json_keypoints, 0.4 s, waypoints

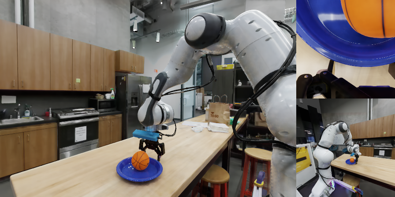R 533 -161 10, -2 2 -100, 99 12 -2, 88. Camera 85 464 392, 61 -79 -6, -79 -61 3
{"arm": {"points": [535.6, -162.8, 130.1, 479.3, -167.4, 11.2, 586.8, -154.1, 9.2]}}

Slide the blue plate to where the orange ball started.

{"arm": {"points": [528.5, -104.7, 131.3, 474.5, -111.2, 11.4, 582.1, -98.4, 11.2]}}
